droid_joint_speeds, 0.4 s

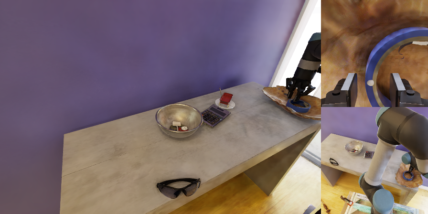R joints -220 -71 131 -148 -91 67, 413 -178 57, -3 0 -100, -96 28 3, 28. Camera 138 768 477, 73 -40 -56, -49 -87 -1

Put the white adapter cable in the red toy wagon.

[0.09, -0.33, -0.07, 0.39, 0.00, -0.38, 0.67]
